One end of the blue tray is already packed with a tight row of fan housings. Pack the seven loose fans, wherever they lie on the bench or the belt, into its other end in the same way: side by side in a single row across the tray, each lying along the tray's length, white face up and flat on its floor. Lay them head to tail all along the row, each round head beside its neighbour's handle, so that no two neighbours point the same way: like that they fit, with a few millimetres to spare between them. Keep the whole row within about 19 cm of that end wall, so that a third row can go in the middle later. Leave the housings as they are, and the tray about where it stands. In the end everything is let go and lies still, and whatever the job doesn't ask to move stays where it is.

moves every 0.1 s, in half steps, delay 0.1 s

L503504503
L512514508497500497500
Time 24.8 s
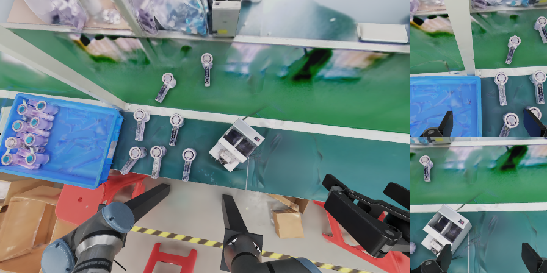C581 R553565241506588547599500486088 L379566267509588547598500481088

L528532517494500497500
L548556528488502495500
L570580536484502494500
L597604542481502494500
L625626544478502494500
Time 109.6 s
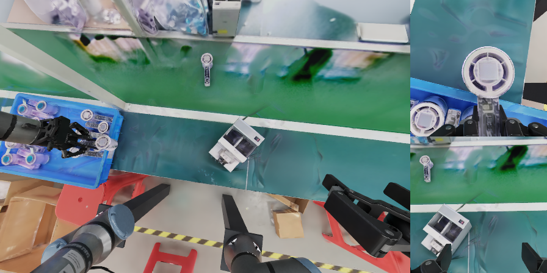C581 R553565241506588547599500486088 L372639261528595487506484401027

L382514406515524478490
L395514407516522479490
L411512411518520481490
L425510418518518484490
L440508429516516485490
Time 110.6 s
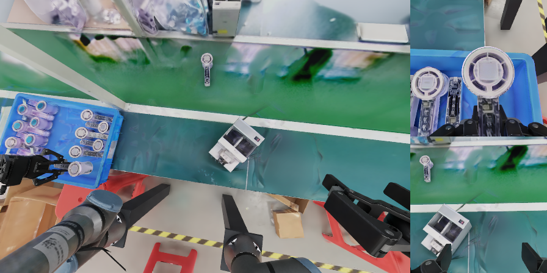C581 R553565241506588547599500486088 L348642239542590494486500401027

L496500496
L499500499
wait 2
L502512504
L503522511499498499490
L505532515
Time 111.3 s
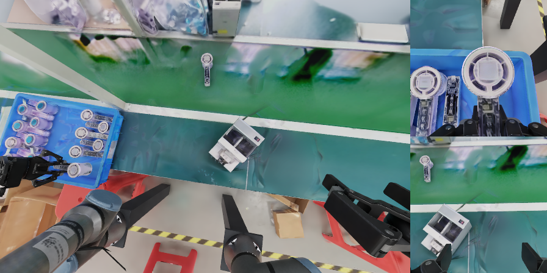C581 R553565241506588547599500486088 L347642239542591494485500401027

L507538520
L508542521
L506534517
L506536514
L505538510
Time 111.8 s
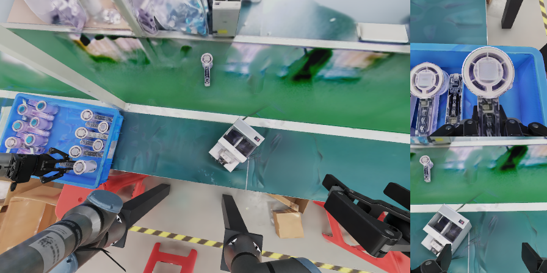C581 R553565241506588547599500486088 L348647241542590494486499401027

L503542508
L503546508
L503548508
L503538506
L505538507
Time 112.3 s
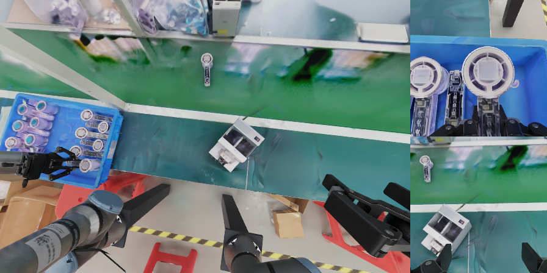C581 R553565241506588547599500486088 L348653242542590494486499401027

L505540507
L503542508
L502536507
L503530506
L503520503500500497514
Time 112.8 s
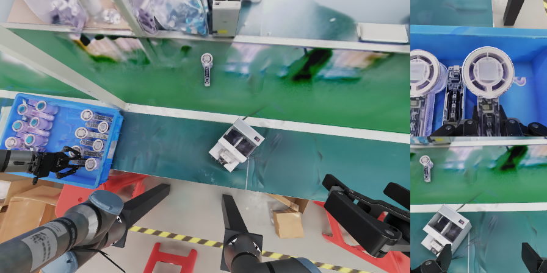C581 R553565241506588547599500486088 L348659243542590494486499401027

L503512503500500497508
L501506501500500497508
L501502501501500499508
L500494500500500500507
L500486500
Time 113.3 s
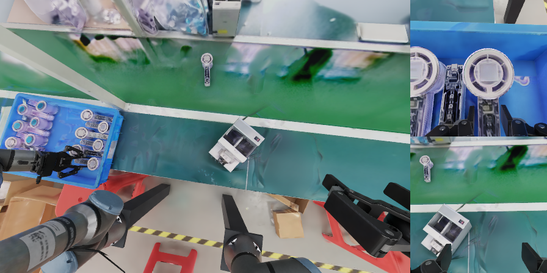C581 R553565241506588547599500486088 L349661243543590494486500401035

L500470500
L500454500
L500434497
L498418493
L496396478500500500516
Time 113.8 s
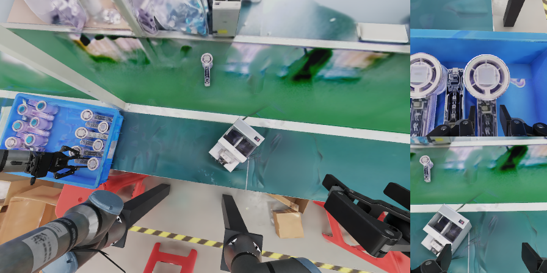C581 R553565241506588547599500486088 L349656243543590494486500401035

L493380464500500500516
L494402468500500500516
L496430475500500500516
L498458485500500500505
L498478493
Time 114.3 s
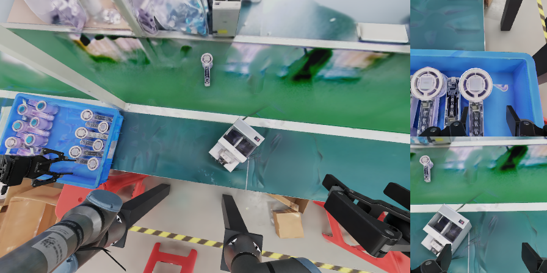C581 R553565241506588547599500486088 L348642239543590493486500401051

L498490496
L499494499
hold
hold
hold
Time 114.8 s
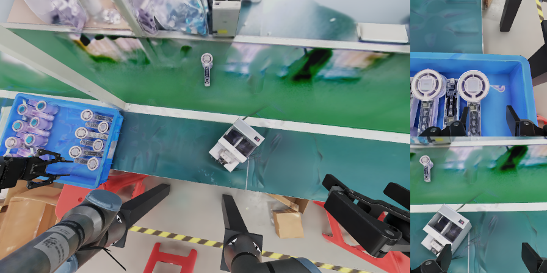C581 R553565241506588547599500486088 L348640238543590493486500401051

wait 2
L502502504
L509498514500508500500
L521490527500516500500
L536482546500528503500
L555474564500540503500
L576466580502552504500
L601460594502562504500
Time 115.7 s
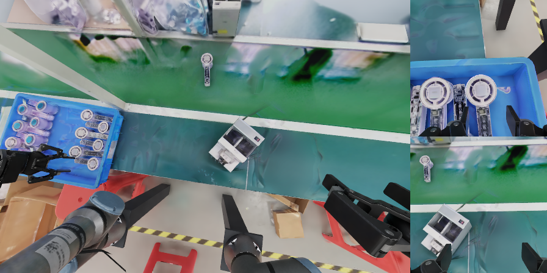C581 R553565241506588547599500486088 L352638243541590489476500403051

L627456605502570507500
L655452609502578507500
L683448608505582507500
L711446601505586507500
L736446588506590505500
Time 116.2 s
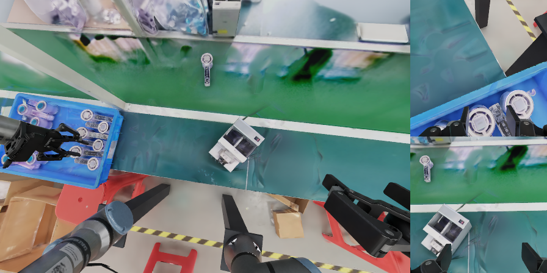C581 R553565241506588547599500486088 L371631259532592477442499418051

L688460561504570504500
L702460546504570504500
L717462530506570505500
L741458514506576505500
L696468505504560504500
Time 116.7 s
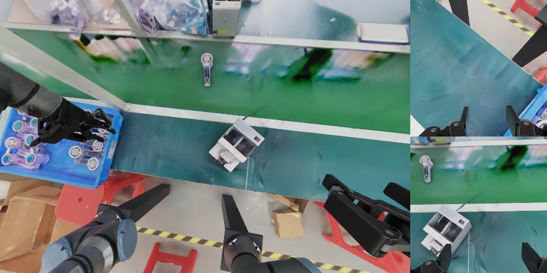C581 R553565241506588547599500486088 L402624269518593469415499447051

L705468489506560503500
L705470474506560503500
L712470461506560503500
L709470449504560501500
L690474443504554501500
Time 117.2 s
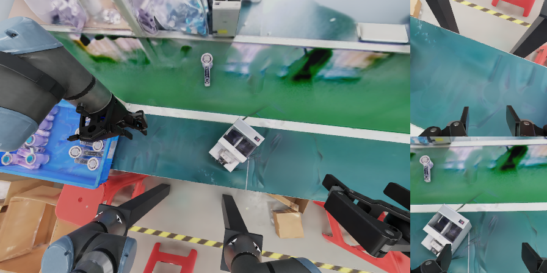C581 R553565241506588547599500486088 L437618267505595468402499481051

L657478443503544500500
L615484454503532500500
L575490468503520500500
L543496480500512500500
L522498490500506500500
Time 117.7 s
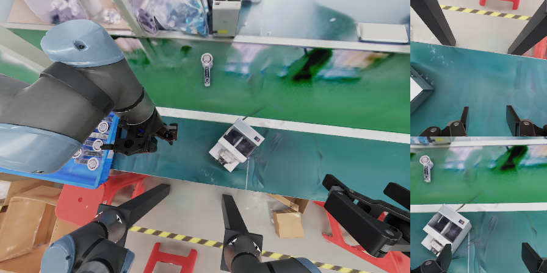C581 R553565241506588547599500486088 L455616261500595469400499499051

L511500494
L506500497
L503502497
L506500508
L514500538503500500500
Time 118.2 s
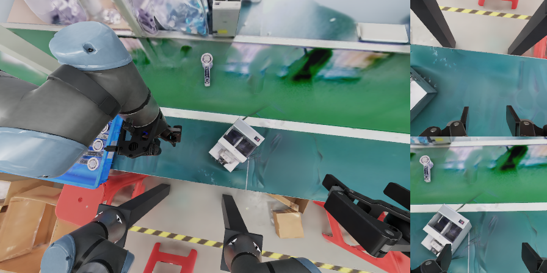C581 R553565241506588547599500486088 L457616260499595469400499501051

L529500584507500501500
L546504637511500499500
L563510690516500501500
L577522736520500499500
L564522694516500501500
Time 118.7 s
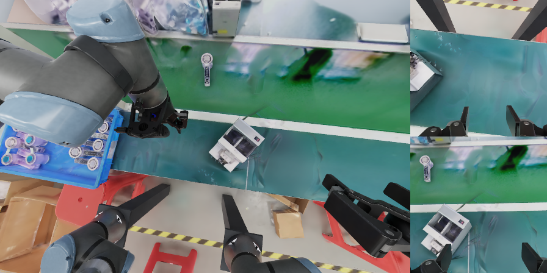C581 R553565241506588547599500486088 L464616278499597474400499501051

L571536716517500499500
L577554733520500499500
L561546688517500499500
L568564711520500499500
L570582720520498499500
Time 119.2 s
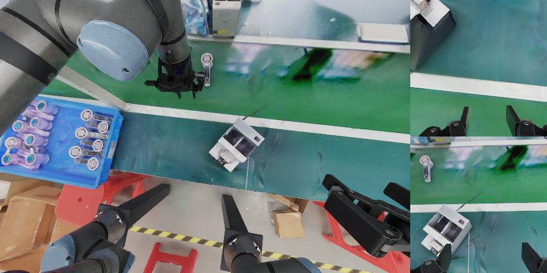C581 R553565241506588547599500486088 L474621307499598482400499501051

L574602733523498499500
L558586686517498499500
L555594677517498499500
L548598661517498499500
L544600651517498499500
